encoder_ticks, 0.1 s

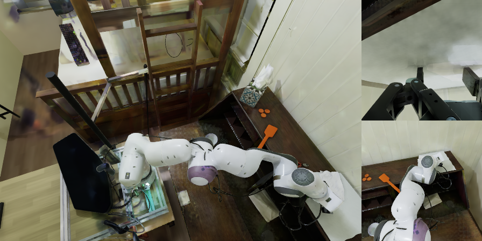R joints -22 61 -16 -51 16 160 1, 823 -501 272, 61 -44 -66, 59 81 1, 58. Camera 116 -336 1182, 18 49 -85, 94 -35 0
1796,2745,1861,1471,2234,3872,2061,58

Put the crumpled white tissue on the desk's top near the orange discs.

1796,2745,1861,1471,2234,3873,2061,18
